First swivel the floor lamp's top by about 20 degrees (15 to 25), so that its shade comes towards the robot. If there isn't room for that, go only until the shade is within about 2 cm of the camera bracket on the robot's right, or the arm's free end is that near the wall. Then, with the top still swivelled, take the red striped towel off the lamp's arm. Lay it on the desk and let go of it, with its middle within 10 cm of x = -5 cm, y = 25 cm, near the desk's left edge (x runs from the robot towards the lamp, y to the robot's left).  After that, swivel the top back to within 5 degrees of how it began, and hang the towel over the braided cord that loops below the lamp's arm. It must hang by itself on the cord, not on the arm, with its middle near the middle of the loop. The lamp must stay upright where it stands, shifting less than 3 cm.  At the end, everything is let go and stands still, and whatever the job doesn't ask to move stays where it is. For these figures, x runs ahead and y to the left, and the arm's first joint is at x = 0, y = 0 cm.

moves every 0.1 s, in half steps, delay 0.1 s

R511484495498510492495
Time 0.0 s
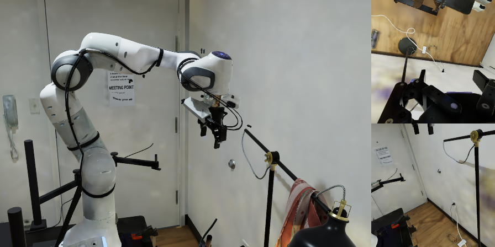C515 R522609577491596527449472582089e411534534

R524466490495520483495
R535450485492530475491
R538438480489534470495
R537434476486536469491
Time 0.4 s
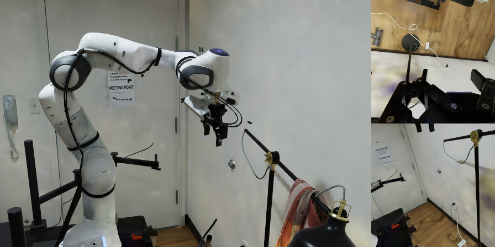C515 R526606576498597526455476586080e409534533

R536434474486538467495
R536438474488538466490
R535440472488538466495
R535444472488538468491
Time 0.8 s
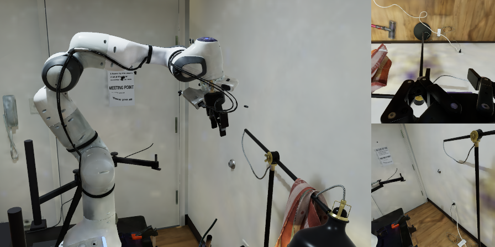C515 R532596574517597520467486594070e403535534

R535444471488538468495
R535444472486538469491
R535444472486538467494
R525462478490528476500
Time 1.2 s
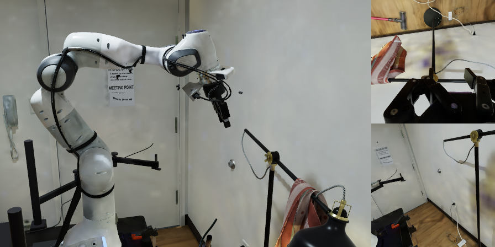C515 R538588571533594511483495598060e399536536

R514478483493518483500
R506490486495512491500
R504496486496508493500
R502496487496506495500
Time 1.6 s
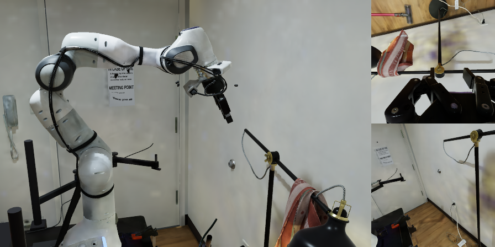C515 R540585570539592506491498600058e397537538

R503496489496504495500
R500498492496504495500
R498498494
hold
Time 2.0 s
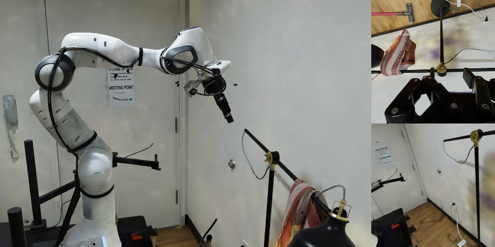C515 R540584569541591504493499600058e397537539

hold
hold
hold
hold
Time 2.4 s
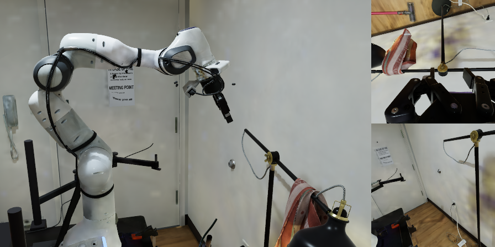C515 R540584569542591503493500600058e396537539

hold
R520508492504514505500
R538516482507528508500
R554524473508540512500
R569524473508546514500
R576522475509548516500
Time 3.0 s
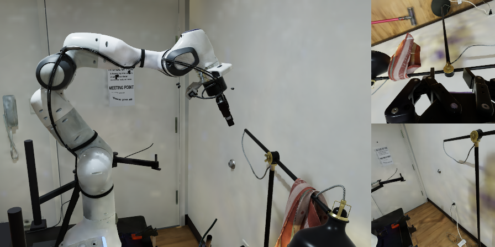C515 R543587565540592500507497600058e399536541

R578522476512548517500
R576522475510548520500
R572520474511550522500
R570520475511550522500
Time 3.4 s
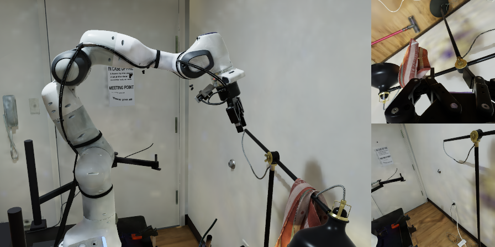C515 R552591560535594496532492595058e410533544

R570518475510550520500
R570520475510550520500
R570520475511550522500
R570522475511550522500
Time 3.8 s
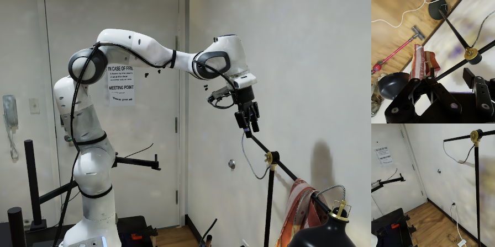C515 R561595555528596494555489583058e423532545

R572522474511550522500
R572522476511548522500
R572522476511548522500
R572522476511550522500
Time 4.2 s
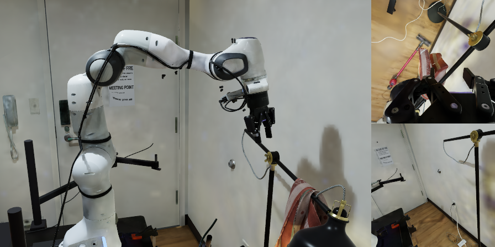C515 R569598550519598494575490566058e437534545

R572524476513550521500
R568524477513550521500
R565526480513550521500
R559528486515550521500
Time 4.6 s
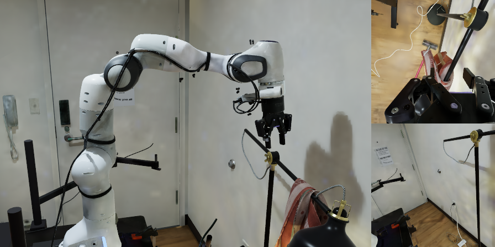C515 R578602545511599494590493544058e451537543

R553530494517548520500
R548540500515534516500
R540548502512520513500
R533548507510510512500
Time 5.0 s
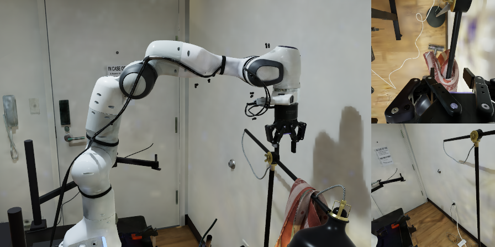C515 R585607541505600496597496523058e463542542

R521546513509506510500
R513538517509504508500
R508532519508502506500
R506526519507500504500
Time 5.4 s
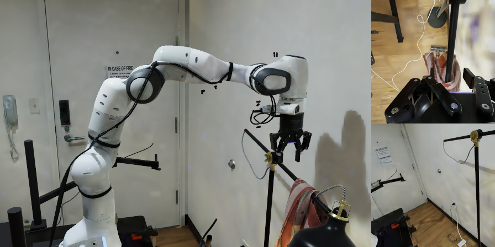C515 R588614539501600497598499520058e467545541

R506524519507500502500
R506526519507500502500
R504528520507500502500
R501530518507500502500
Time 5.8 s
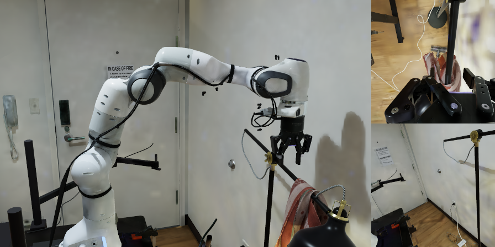C515 R588616539501600497598499520058e468546541

R501524518507500502500
R500518519507500502500
R500514519507500502500
R500512519507500502500
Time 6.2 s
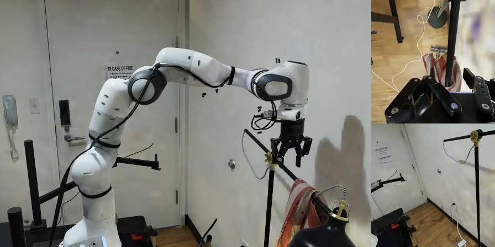C515 R589618540501600497598499520058e469546541

R500510519507500502500
R500510519507500502500
R500510515505500503500
R501508510
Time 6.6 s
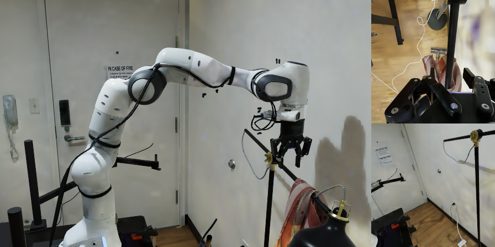C515 R588619541501600499598499519058e469546541

R500504506
hold
hold
hold
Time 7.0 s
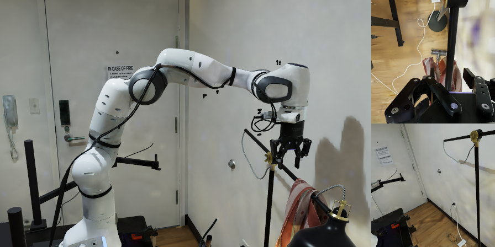C515 R588620542500600500598500519058e469547542

R501496498
R501496498
hold
hold
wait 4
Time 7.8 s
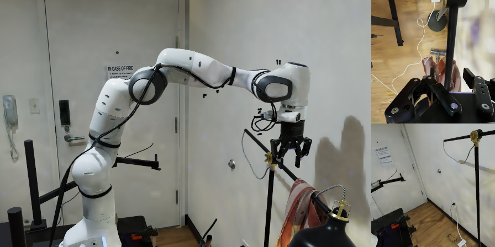C515 R589619542501600500598499519058e469547542

hold
R501516502
R501530502
R503542503
R506550505
R506538505501500498460
R505526503501500496460
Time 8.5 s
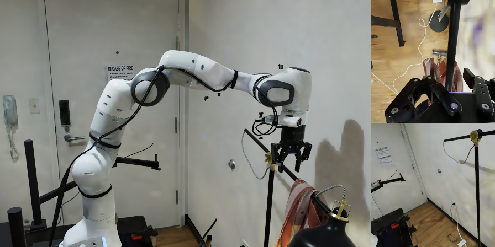C515 R589624542498600500598502520056e471548542

R501514504501500496460
R501506502501500496460
R499504502501500496466
R499504502501500496476
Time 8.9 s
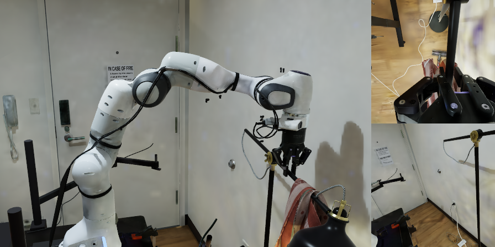C515 R590626542498600500598502520020e472548542

R499504502499500496485
R498504501499500496485
R498504501499500498485
R496504501
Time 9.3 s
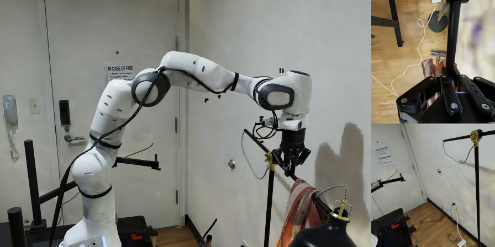C515 R590626542500600501598500520016e471548542

R496504501
R496504501
R496504501
R485504500501512502490
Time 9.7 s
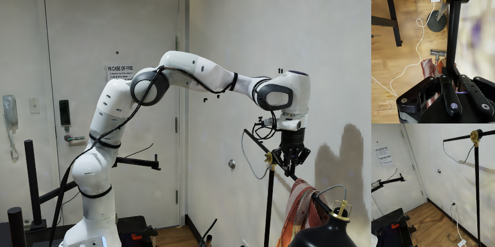C515 R590626542501600500598499520016e470547542

R472504498501522502490
R461504497501532502490
R455504497501538502490
R454504499500538500490
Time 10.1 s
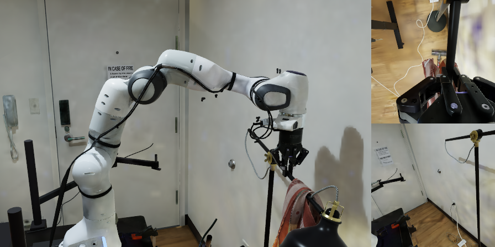C515 R587626542501600500599499512016e468546542

R458504500500536500490
R463504503500532500490
R473504502500522500490
R476504503501520502490
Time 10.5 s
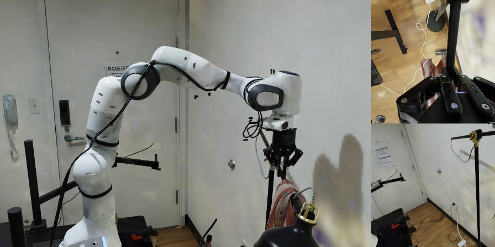C515 R582626541501600500600499497016e463543542

R478504505501520502490
R476504505501522502490
R476504505501522502490
R480504504501518502490
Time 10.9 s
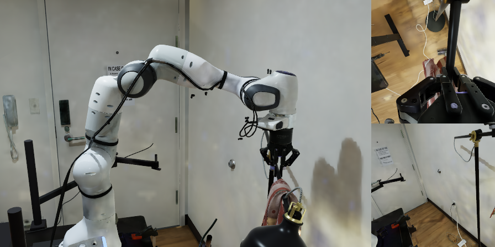C515 R579626542501600500599499489016e461541542

R487504504501512502490
R492504502499508502490
R495504504
R497504503
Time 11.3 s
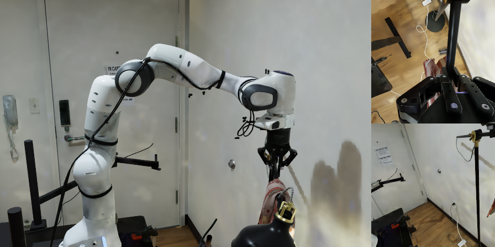C515 R578626542501600500599499484016e459541542

R497504503
R497504503
R499504502
hold
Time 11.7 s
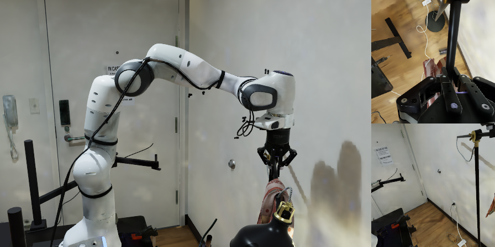C515 R577626542501600500599499483016e459541542

hold
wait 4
R499504502500502500533
R499504502500502500533
R501502502500500500533
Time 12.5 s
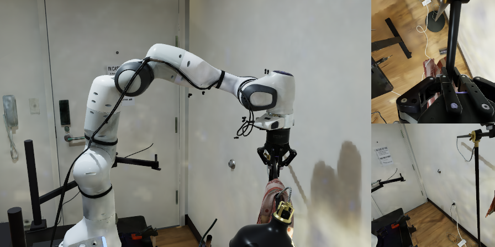C515 R577627542500600500598500482021e459541542

R506494500499500498523
R511486496499500498514
R511484496499500498505
R509484495
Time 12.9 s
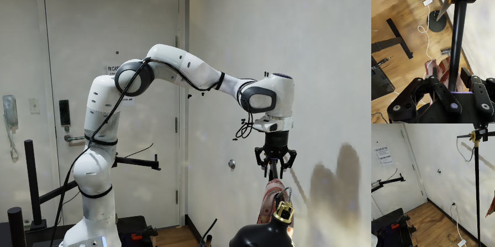C515 R576628543500600500598500482049e459541543

R507488496
R503492497
R501498496
hold
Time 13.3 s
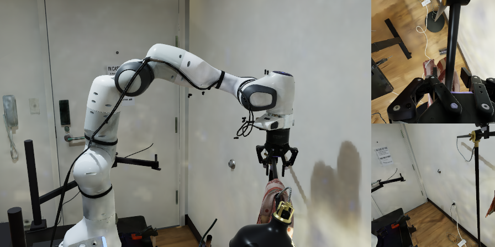C515 R577626543501600500598499482049e459541543

R497502497
R497502497
R496474501
R495446504
R475442508488492502500
R453448510475484501500
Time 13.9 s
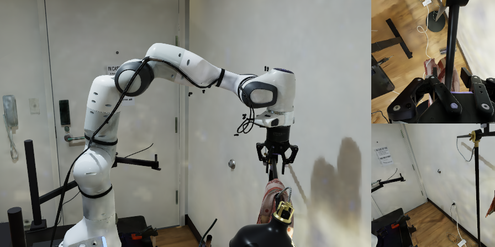C515 R577623542500600500598500482049e458540543

R425466515463478503500
R406478520457476503500
R395496519454476501500
R392508516454474501500
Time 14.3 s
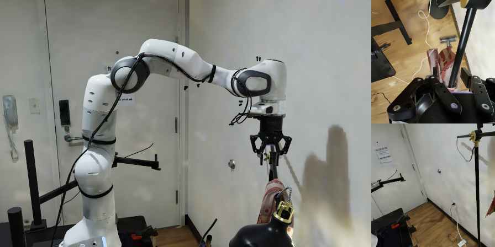C515 R570617544499599483600500492049e453538545

R399522510454476499505
R407534505453476498505
R423548502453478496512
R436560503451478492509
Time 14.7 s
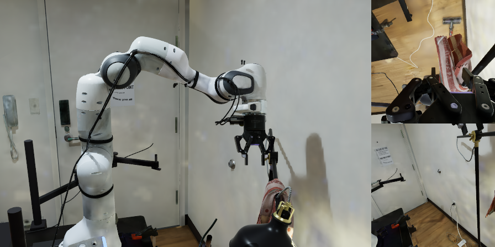C515 R559620545500592460600501503055e445535547

R451572503453478489515
R461580503455476489508
R473584502455476489514
R483586499455476491508
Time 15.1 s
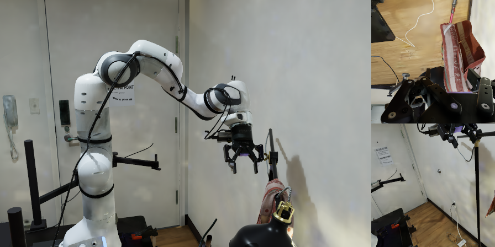C515 R552628545507578438599501512073e443535549

R501594496455480491508
R512600492455484491500
R513576494469488493500
R520570490471492494500
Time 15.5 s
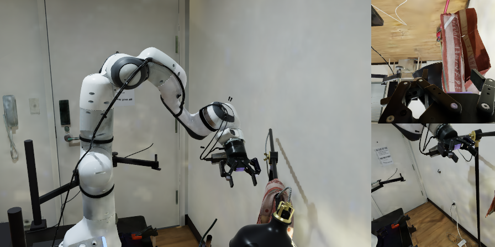C515 R552640543515561423598500519081e449537552

R525558486471494494500
R531552484471496494500
R527540494478496496500
R527538498482498497500
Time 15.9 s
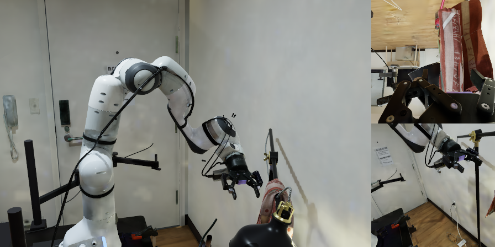C515 R555649539518549415598500521081e459542555

R527530498484496496500
R524526497485496498500
R522526497487496498500
R518524499487496500500
